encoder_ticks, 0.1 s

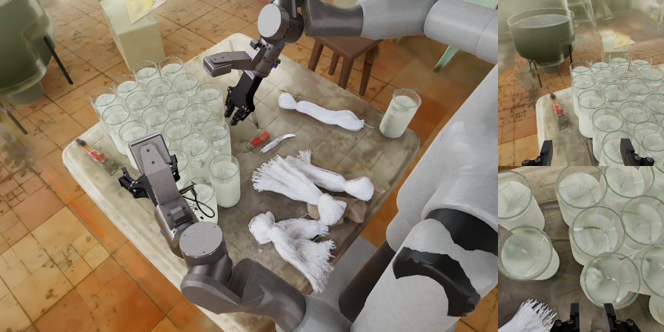R joints 77 16 -81 -69 40 51 41, 518 68 207, 13 48 -86, 97 -26 0, 24. L joints 6 12 -30 -127 0 48 -46, 470 338 318, 93 -24 -28, -26 -97 -3, 70. Camera 66 468 857, 40 -41 -82, -72 -70 0
2922,2230,1121,1267,2498,2627,2520,24,2114,2189,1704,601,2051,2594,1528,70

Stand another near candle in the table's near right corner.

2905,2200,1113,1307,2492,2604,2510,26,2114,2189,1704,601,2051,2594,1528,70
